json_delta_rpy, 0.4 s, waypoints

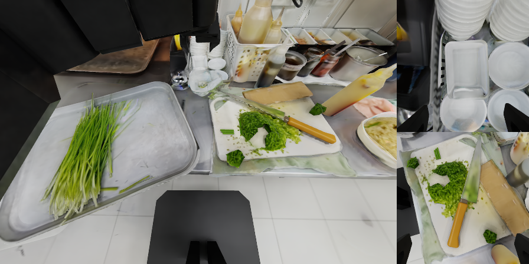R 419 -308 257, 17 55 -82, 96 -29 0, 99. L 681 26 114, 42 2 -91, 4 -100 0, 71. Base. Camera 218 27 340, 50 0 -86, 0 -100 0

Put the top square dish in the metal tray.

{"right": {"position": {"x": -0.1, "y": 0.2, "z": 0.0}, "rotation": {"roll": 0.0, "pitch": 0.0, "yaw": 0.1}}, "left": {"position": {"x": 33.9, "y": -3.1, "z": -62.5}, "rotation": {"roll": 0.7, "pitch": 0.0, "yaw": 2.4}, "grip": 0.72}, "base": {"forward": -0.1, "left": 0.1, "turn_left": 0.0}}
